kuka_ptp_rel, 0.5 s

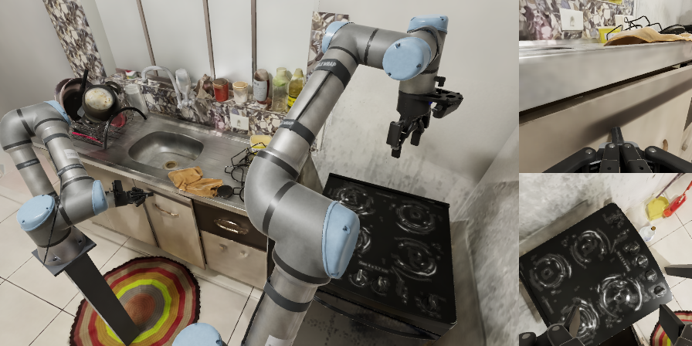R joints -93 -122 -26 -125 80 105, 632 -572 1143, -6 -17 -98, -95 31 0, 87. L joints -19 -158 -145 -5 17 129, 440 442 551, 85 -47 -22, -48 -88 -1, 1. Camera -116 -616 1628, 62 43 -66, 57 -82 0

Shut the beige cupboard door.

R: GRIP(87.6)
L: PTP_REL {A1 -0.68, A2 -0.43, A3 0.33, A4 1.89, A5 -0.39, A6 -1.89}
L: GRIP(0.0)
